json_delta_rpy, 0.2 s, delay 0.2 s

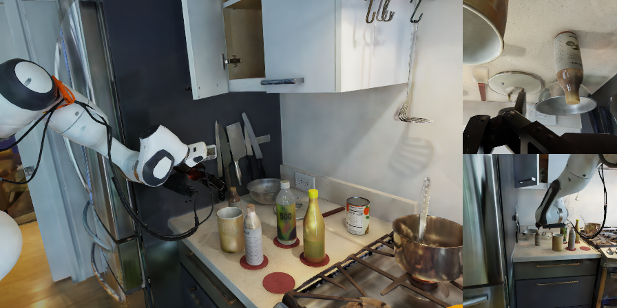R 757 136 175, 65 -12 -75, 20 98 1, 88. Camera -1 -569 565, 75 62 -25, 62 -78 -9

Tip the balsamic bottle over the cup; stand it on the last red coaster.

{"arm": {"position": {"x": 6.4, "y": 4.4, "z": -4.6}, "rotation": {"roll": -0.2, "pitch": -0.4, "yaw": -1.3}}}
